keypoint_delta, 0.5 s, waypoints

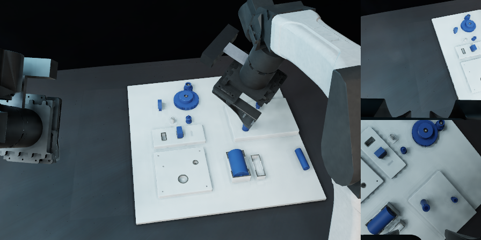R 150 601 534, -17 95 24, 58 -10 81, 73. L -232 530 378, 7 79 61, 99 0 -11, 30. Camera 708, -1 76 65, 100 2 0

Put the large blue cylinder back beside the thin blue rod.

R471491455559500423448515467 L500500500495501500504500499
